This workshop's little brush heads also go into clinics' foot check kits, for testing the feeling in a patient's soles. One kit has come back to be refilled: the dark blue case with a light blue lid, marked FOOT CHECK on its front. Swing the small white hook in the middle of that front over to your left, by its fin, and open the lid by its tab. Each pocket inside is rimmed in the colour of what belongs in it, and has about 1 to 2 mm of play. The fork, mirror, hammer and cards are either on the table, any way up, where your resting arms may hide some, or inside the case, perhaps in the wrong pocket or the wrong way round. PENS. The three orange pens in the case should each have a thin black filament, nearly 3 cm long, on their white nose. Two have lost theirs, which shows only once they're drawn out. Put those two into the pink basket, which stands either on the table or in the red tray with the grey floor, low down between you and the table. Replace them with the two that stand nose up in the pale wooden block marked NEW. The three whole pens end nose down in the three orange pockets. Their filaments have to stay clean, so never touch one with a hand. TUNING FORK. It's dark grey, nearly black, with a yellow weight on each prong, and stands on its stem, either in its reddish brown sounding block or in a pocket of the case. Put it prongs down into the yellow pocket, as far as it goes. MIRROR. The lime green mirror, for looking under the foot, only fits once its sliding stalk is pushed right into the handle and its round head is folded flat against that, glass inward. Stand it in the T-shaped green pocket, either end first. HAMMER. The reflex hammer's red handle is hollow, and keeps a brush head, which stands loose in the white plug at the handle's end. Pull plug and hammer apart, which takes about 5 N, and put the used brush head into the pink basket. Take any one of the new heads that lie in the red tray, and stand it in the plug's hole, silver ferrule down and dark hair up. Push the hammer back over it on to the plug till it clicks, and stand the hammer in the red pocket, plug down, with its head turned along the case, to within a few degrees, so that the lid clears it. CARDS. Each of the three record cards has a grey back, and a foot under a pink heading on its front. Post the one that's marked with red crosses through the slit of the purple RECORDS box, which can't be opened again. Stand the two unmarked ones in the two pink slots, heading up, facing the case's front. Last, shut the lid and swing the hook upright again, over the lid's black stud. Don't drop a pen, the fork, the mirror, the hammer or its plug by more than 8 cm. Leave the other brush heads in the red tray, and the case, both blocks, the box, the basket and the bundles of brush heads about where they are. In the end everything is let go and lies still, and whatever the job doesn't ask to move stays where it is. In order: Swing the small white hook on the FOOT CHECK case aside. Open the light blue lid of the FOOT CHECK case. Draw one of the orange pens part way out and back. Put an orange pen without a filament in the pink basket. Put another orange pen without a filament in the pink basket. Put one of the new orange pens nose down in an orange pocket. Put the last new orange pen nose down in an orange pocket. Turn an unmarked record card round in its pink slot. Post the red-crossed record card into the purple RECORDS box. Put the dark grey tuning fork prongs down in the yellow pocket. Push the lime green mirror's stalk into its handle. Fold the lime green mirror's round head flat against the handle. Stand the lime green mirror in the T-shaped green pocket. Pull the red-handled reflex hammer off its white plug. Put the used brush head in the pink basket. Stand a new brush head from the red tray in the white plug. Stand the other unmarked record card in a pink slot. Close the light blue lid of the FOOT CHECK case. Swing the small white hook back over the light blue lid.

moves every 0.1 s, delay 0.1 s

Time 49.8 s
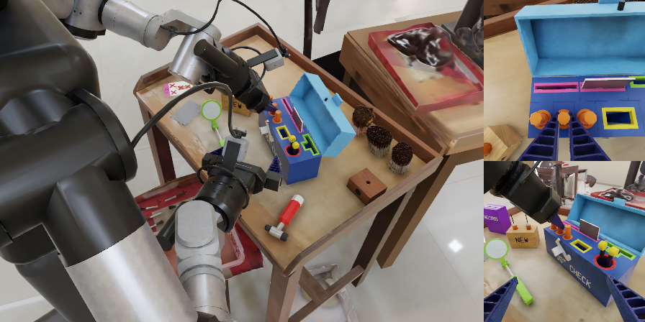C551 R506682405533523591594500466104e485633282 L520690444564573521531501405013e418622454

L500500501500500500488
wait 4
L501495501
L502490502
L503483502
L503480502
L502479502
L502479501
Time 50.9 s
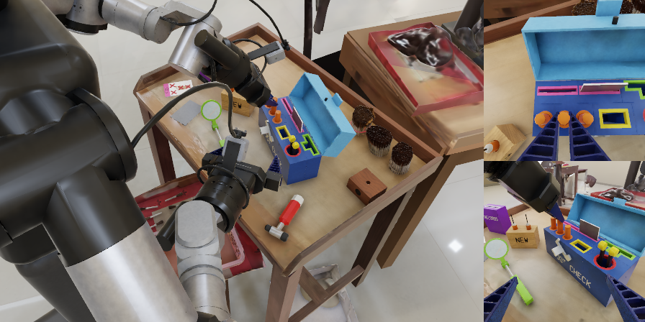C551 R506682405533523591594500466104e485633282 L521683444564574521531501405013e418619456

L502477501
L502476502
L501475502
L499475501
L500484500
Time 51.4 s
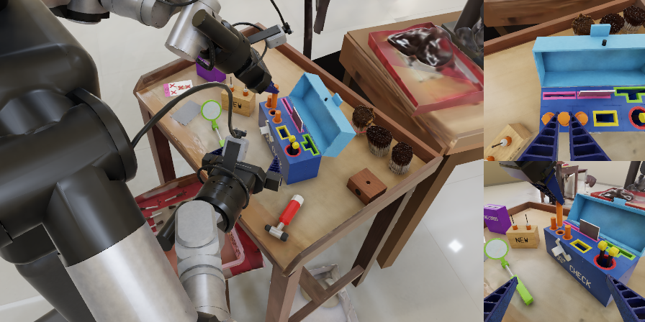C551 R506682405533523591594500466104e485633282 L520672444564574521531501405013e418615458

L501493501
L500499502
L500499502
L500499502
L500499502
L501499501
hold
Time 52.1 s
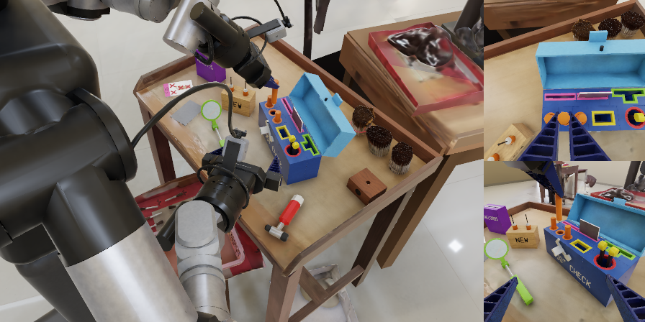C551 R506682405533523591594500466104e485633282 L520671444564573521530501405013e417613460

hold
L490495500500503501490
L479490499501505503490
L461494488501513507490
L449500475501520510490
L447511467501522511490
L450519461501524512490
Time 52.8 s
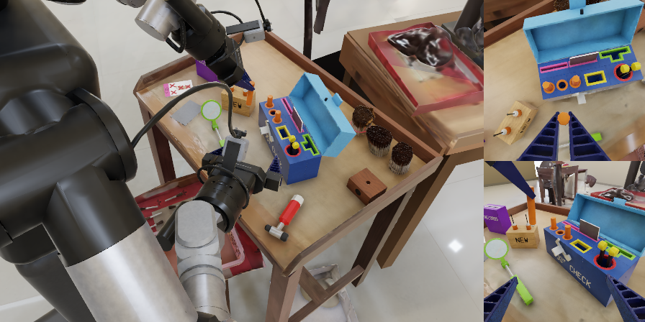C551 R506682405533523591594500466104e485633282 L501670436558581506505505400013e409609466

L453524458500524512490
L455524458499523511490
L455526457498524510490
L456526457498524509490
L457526456497523509490
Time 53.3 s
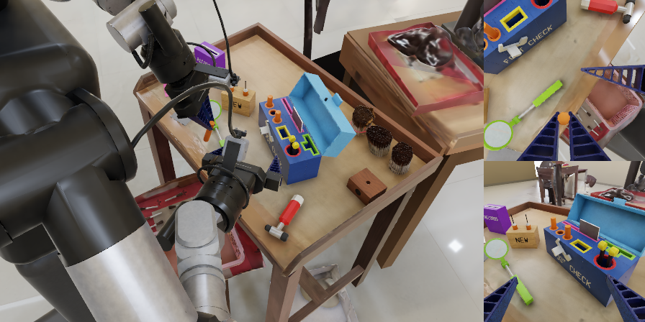C551 R506682405533523591594500466104e485633282 L478683415539591484461500408013e405609467

L458526454496523509490
L459527453496523509490
L461527452496524509490
L468528450495523508490
L474529448494522508490
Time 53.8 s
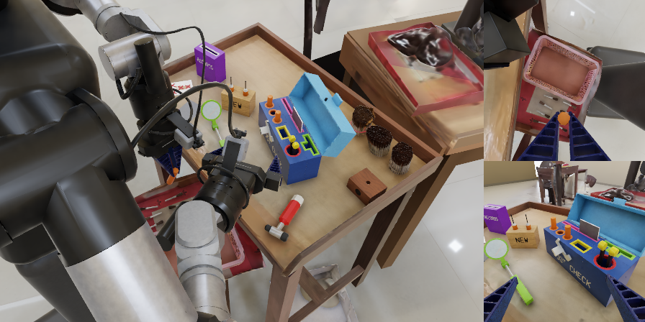C551 R506682405533523591594500466104e485633282 L459696390513593465426486434013e409617461

L488533460495511506490
L502538473497499504490
L504544491499488502490e490530482
L502546502500481501490
L500547505500477501490
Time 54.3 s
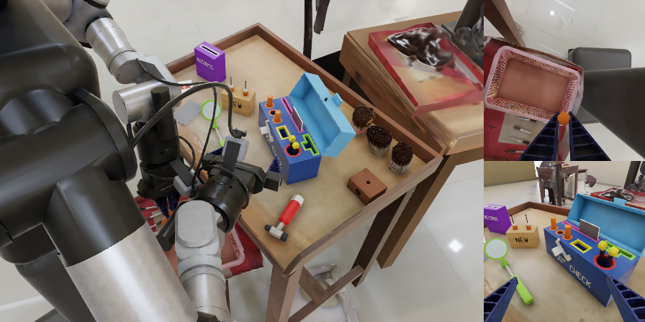C551 R506682405533523591594500466104e485633282 L458715379511591461431479431013e412629450

L502546503499478501490
L502547503499478501490
L504547505500478501490
L503546504500478501490
L504546505500478501490
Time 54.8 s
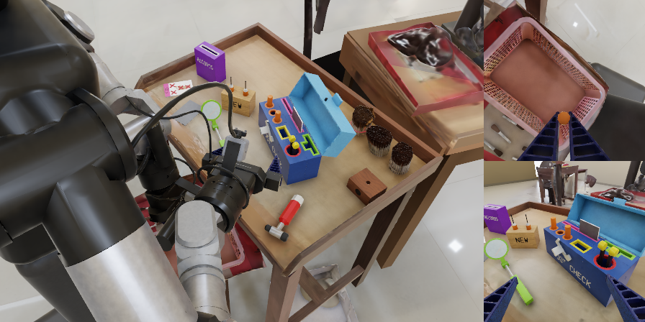C551 R506682405533523591594500466104e485633282 L462738381526591468464478409013e402641441

L501540502500485501490
L500533502500491501490
L501524501500496501490
L501518501
L501509499500500500522
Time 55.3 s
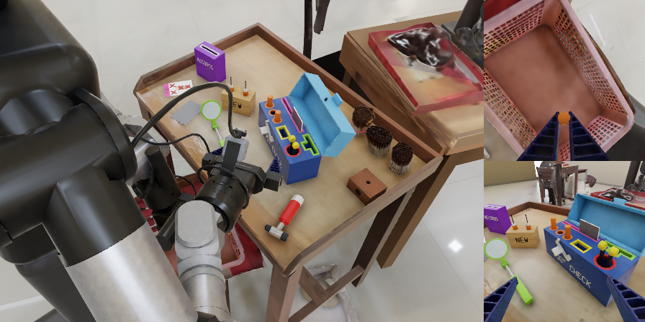C551 R506682405533523591594500466104e485633282 L463753381530591472478477405013e401647431

L500503500500500500522
L500501499500500500517
hold
hold
hold
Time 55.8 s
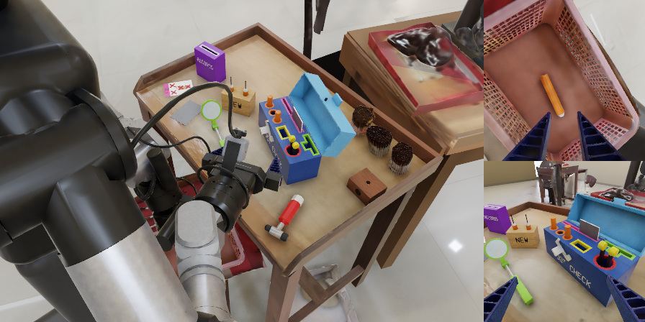C551 R506682405533523591594500466104e485633282 L463754382530591472479478405034e401647430

hold
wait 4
L501488499
L503476499
L497460505501499497500
L489451511502497495500
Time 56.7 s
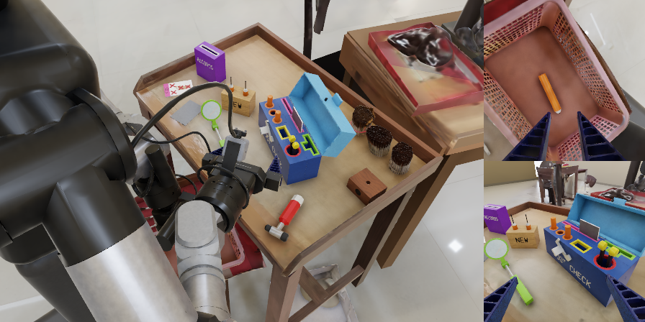C551 R506682405533523591594500466104e485633282 L463746383532591474479479404034e396645435

L482447520502495492487
L484445529503493489487
L495449537503493490493
L509450537503494490500
L524454543504494490500
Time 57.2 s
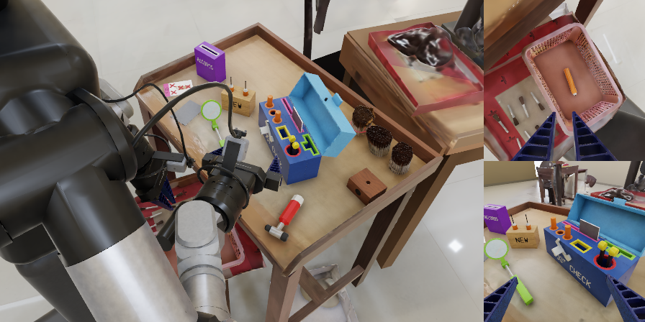C551 R506682405533523591594500466104e485633282 L459720399548586484488489401022e379638448

L529459542503494491500
L537462544503495492500
L539465543503495493500
L544466543503496492500
L544469542503496493500
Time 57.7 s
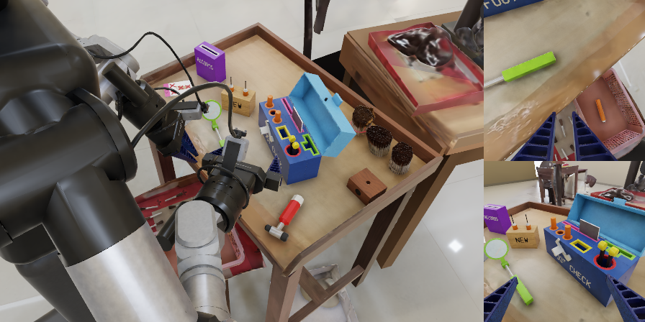C551 R506682405533523591594500466104e485633282 L476702420560579492495494400022e381630457

L546472544504496494500
L548473542503496494500
L549474542502496494500
L550475540502496494500
L545479536503497495500
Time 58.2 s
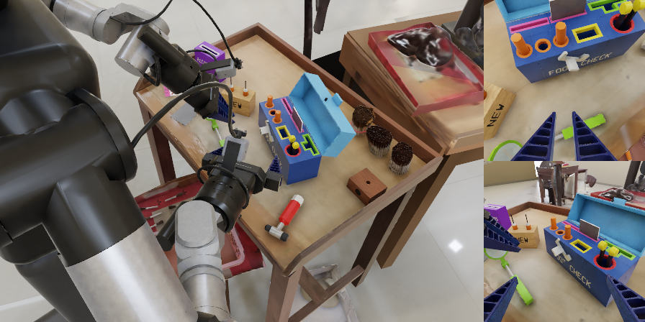C551 R506682405533523591594500466104e485633282 L499689440568573500502498400022e392623462

L540482531502497496500
L528487523501498497500
L519490516
L508496507
L503498502
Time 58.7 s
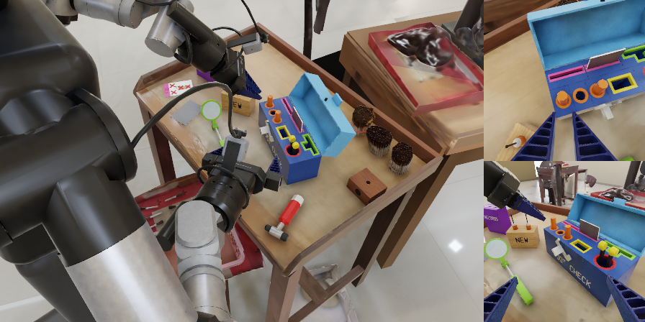C551 R506682405533523591594500466104e485633282 L512684450571570503504500400022e401620462

hold
hold
L508506501499499500500
L516513501499499501500
L517515502
L514513502
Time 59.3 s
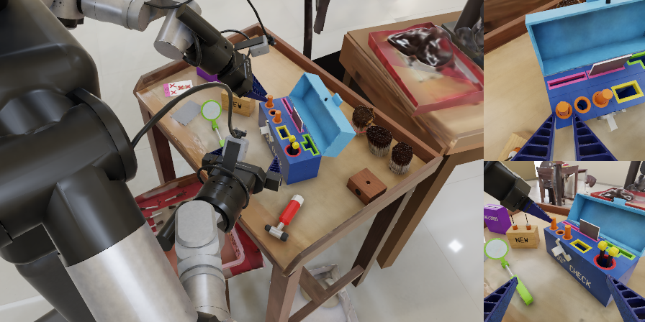C551 R506682405533523591594500466104e485633282 L517688450571570503505499400022e405621461

L507507502500500500478
L502502501500500500478
L500499501500500500488
L500499501500500500488
L500499501500500500488
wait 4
L501495501
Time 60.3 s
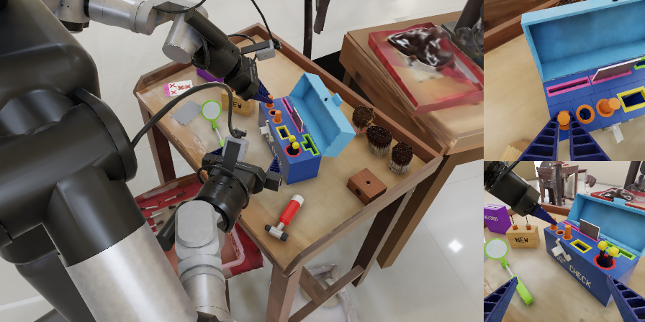C551 R506682405533523591594500466104e485633282 L519690451571571502505499400013e407621459

L502490501
L502484501
L502480501
L502479501
L502479501
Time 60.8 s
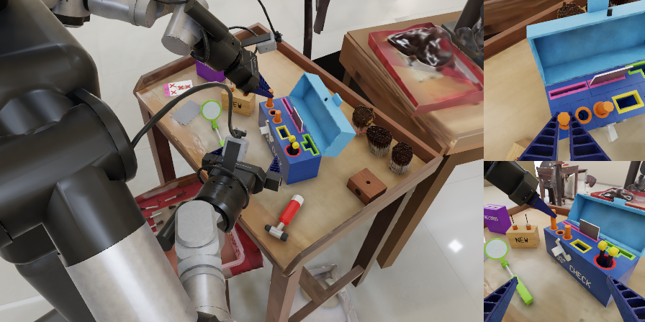C551 R506682405533523591594500466104e485633282 L519683451570571502505499400013e407619461

L502478501
L502476500
L500476499
L498477498
L499486499
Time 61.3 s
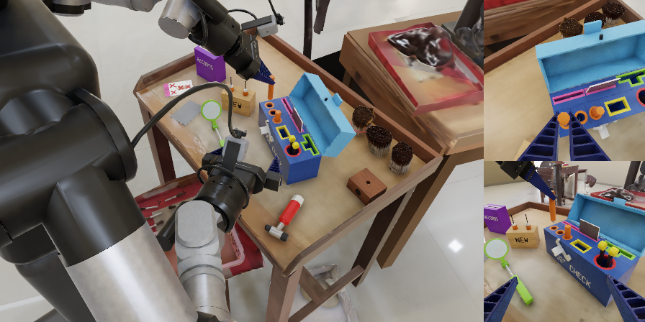C551 R506682405533523591594500466104e485633282 L518672451571571503505499400013e407614464

L500495498
hold
hold
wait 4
R488503508497499501500 L502490503500499497490
R477506516494497501500 L503480505499499493490
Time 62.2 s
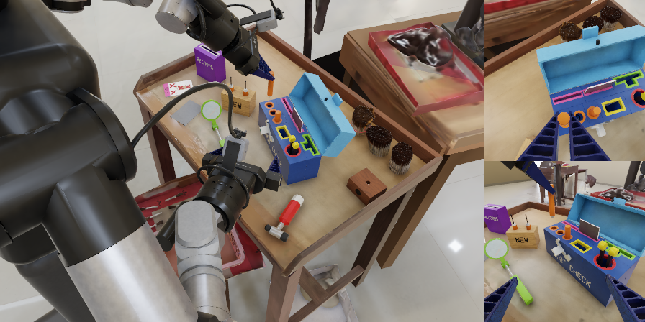C551 R505683406534525591594499465104e487634286 L519669451572570503505499400013e405614465

R468506537492494503460 L505468504498498486490
R468509551490494504460 L506461501498498482490
R478506563491493503460 L506459492496500480490
R491508564491493502460 L506459487495502480490
R507506565492494501471 L501462480494504481490
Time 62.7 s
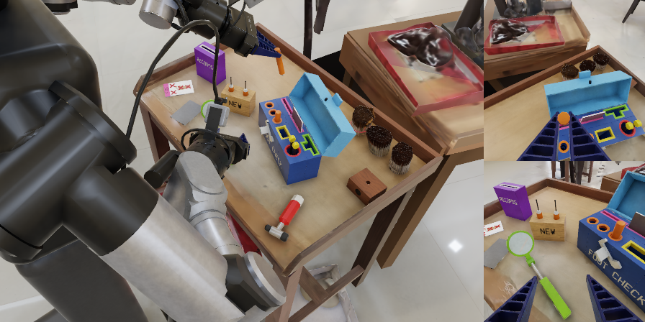C551 R492688431522543588597501475043e497635310 L522650450590544501505492400013e396617465

R513506564492495501487 L498463476494505481490
R518505558494496500500 L496467471494506483490
R519503552495497500500 L495470468494507485490
R517504536496498499500 L493472466494509486490
R512501525498498499500 L490475465494510487490
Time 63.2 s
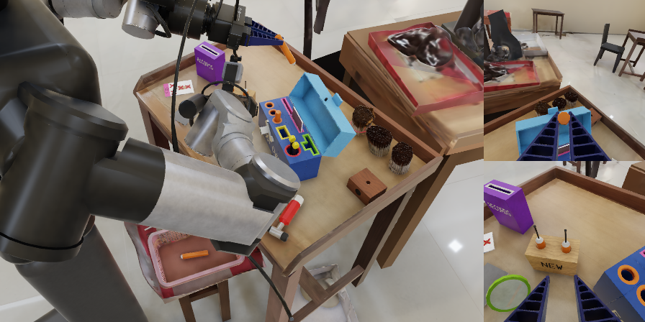C551 R499691458515552584598501482030e503628338 L520633436598515487489483402013e388624462

R506503510 L488478464494510489490
R503500503 L486480463495511490490
L484484462496512491490
L482489462496512492490
L480492462497512494490
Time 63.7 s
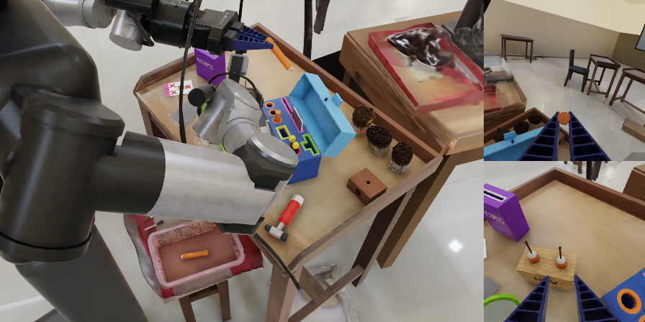C551 R500692461514553584598500483030e503626343 L513623417594495467467479408013e383626461

L478494462497512495490
L477496462498513496490
L477499462499513497490
L476502463500513498490
L475505463500513499490
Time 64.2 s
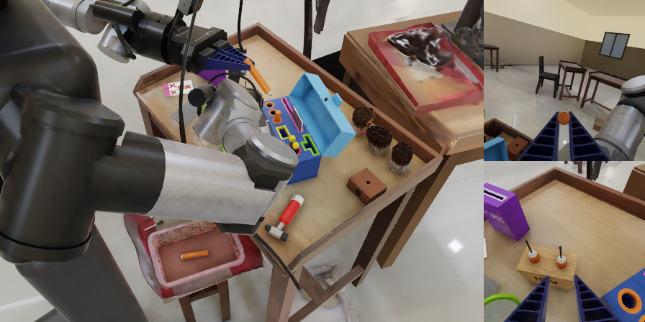C551 R500692461514553584599500483030e503626343 L502621398584487447446479419013e382622463

L475509465501513500490
L474511465502512500490
L485507479501507500490
L494504491500503501490
L497505496
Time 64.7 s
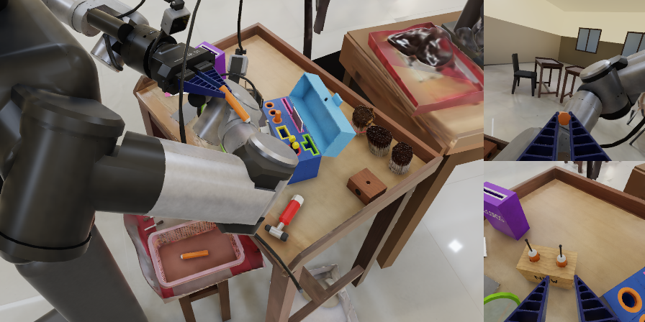C551 R500692460514553583599500483030e503626343 L494623386575487435434482427013e383618466

L497505497
L497504497
L498504497
L498504497
L498504497
L498505497
L498505497
L498504497
L498504497
L498505497
L492494500
L486484503
L469478512
L456477519
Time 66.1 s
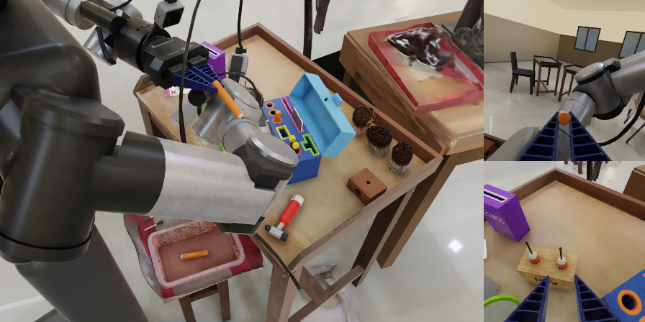C551 R500691461514553584599500483030e503626343 L487618388575488435434481428013e378614467

L454508515
L458537510
L464558509
L470563508
R498496492 L476566504502500508490
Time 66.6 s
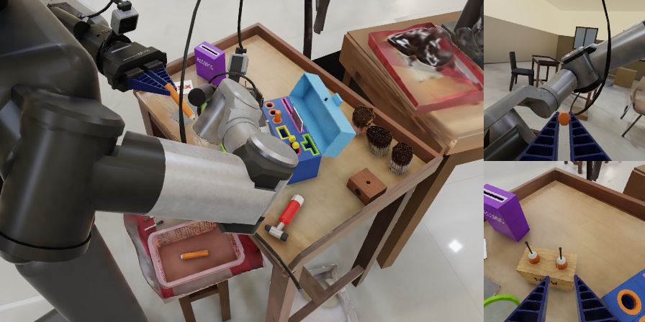C551 R500691461514553584599500483030e504625342 L466634394574488434433482428013e362607466

R497491485 L480568503506500515490
R495490485 L482567501509500520490
R494491488 L484567501511501523490e503496503
R496495493 L485566499512501522490
R498498498 L488565500512499521490
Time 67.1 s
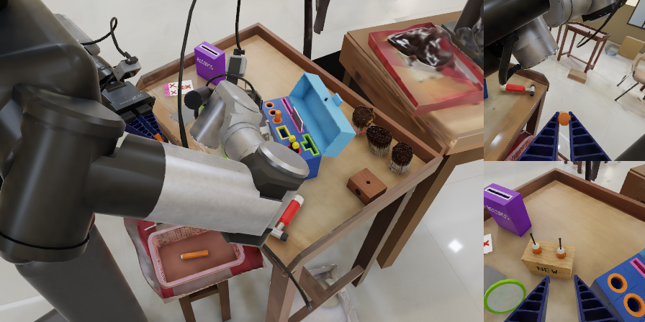C551 R499688454514553583599500483030e507625338 L457670394572525435441471424013e363610465

L489565497510499521490
L490565496511499520490
L491567495511499520490
L492566494511498520490
L494567494511498519490
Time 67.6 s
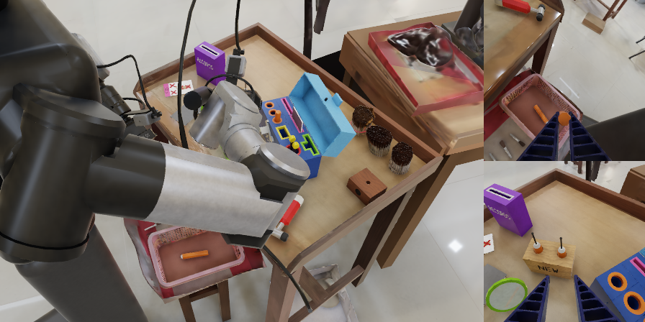C551 R499688455514553584599500483030e507625337 L452704392557562446457467416013e377617464

L495566493511498519490
L498567493512497518490
L501566492512497517490
L505563489511497516490
L510560490511497515490
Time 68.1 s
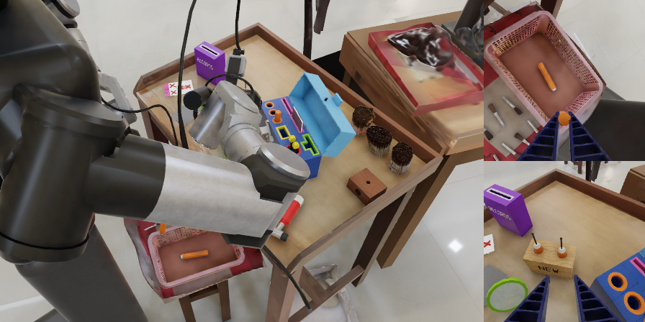C551 R499688455514553584599500483030e507625337 L452737387536586463472472408013e397631454

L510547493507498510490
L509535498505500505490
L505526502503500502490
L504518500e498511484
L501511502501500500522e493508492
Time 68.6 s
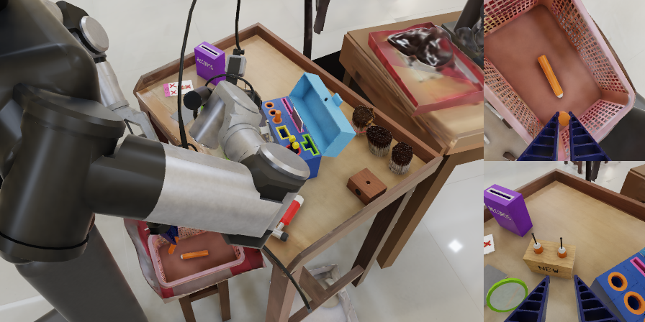C551 R499688455514553584599500483030e507625337 L456754384527591470475476406013e410639440

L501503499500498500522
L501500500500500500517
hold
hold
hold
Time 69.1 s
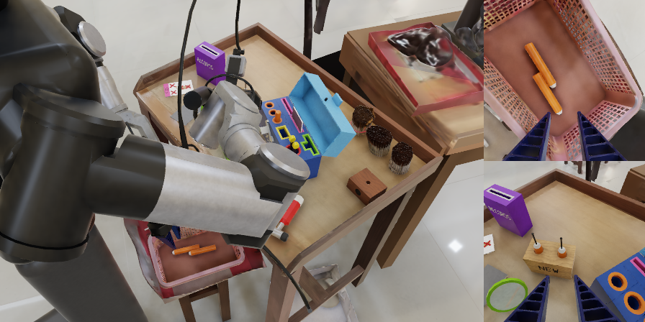C551 R499688455514553584599500483030e507625338 L456755384527591470476476406034e409641438

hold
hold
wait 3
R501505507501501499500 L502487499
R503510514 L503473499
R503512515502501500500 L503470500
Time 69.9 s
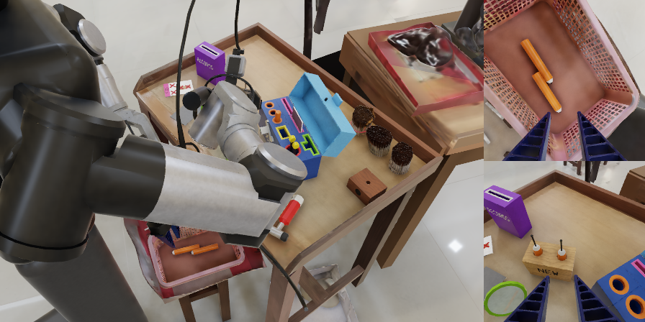C551 R499690457515552584598500482030e505626339 L456750384527592470476476406034e409639440

R506509513 L499474499
R503506507 L498486500
R502502502 L500495499
hold
R500498501
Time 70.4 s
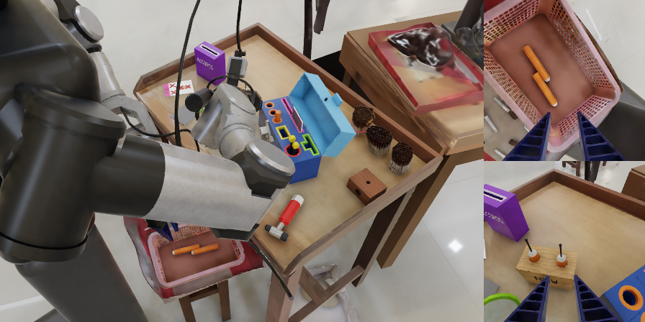C551 R500692460516551585598500482030e501628343 L456744384527591470476476406034e408637445

R500498501
R500499501
R501499501
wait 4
R501504507502500499500
R502507513504500499500
R502511512
R505511509
R504508510
R504506510
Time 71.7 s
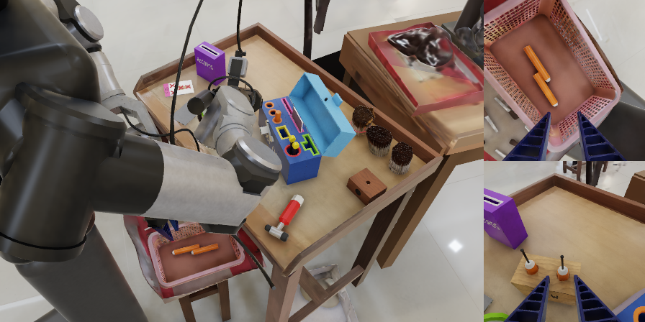C551 R501695467516548586598500482030e497630347 L456744384527591470476476406034e408637445

R502503506500500499469
R502501502500500499469
R500500500500500500483
R500500500500500500487
R500500500500500500487
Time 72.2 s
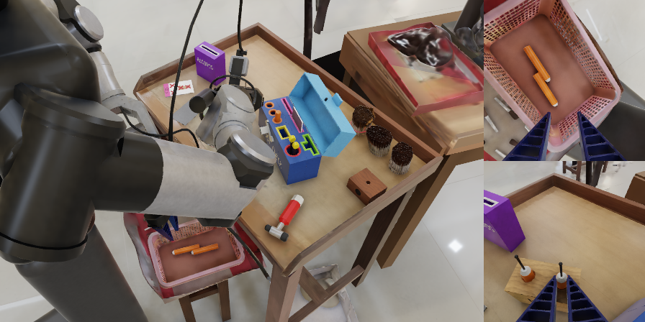C551 R502696468516548586598500482013e496630349 L456744384527591470476476406034e405635447

R500500500500500500487
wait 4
R500495501 L500491508497493500500
R500490501 L499481515495487500500
R500485501 L500468521492483500500
R500483501 L502457520489480500500
R500482501 L507452521489479500500
R500481501 L509451516489481500500
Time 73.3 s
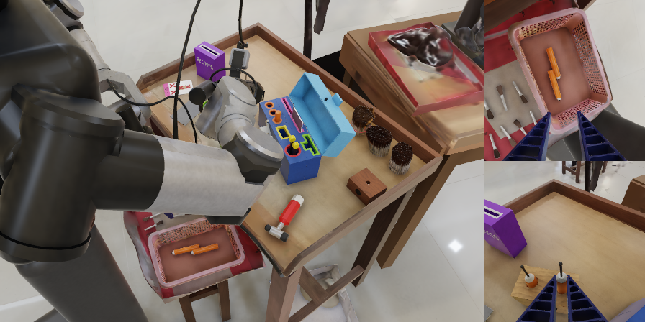C551 R502689469516548586598500481013e499627348 L456727395537587467507462408034e394629457

R499481501 L509450516489482500500
R499481501 L508450516489483501500
R499479500 L509450514489484501500
R499477500 L511449514489484500500
R501482489500503506490 L511449514489485500500
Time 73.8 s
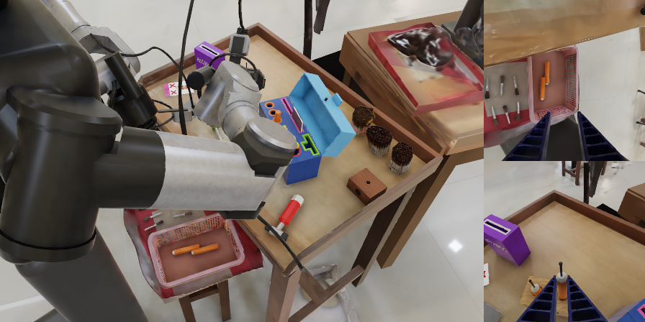C551 R502679469517548586598500481013e505622345 L460702404546581464536446424034e383615467

R504489478499506513490 L512449513489485500500
R509505462499511523490 L513449513489485500500
R510518452499516529490 L513449512489486500500
R510524448498518532490 L515449513488486500500
R507520452498518532490 L516449512487485500500
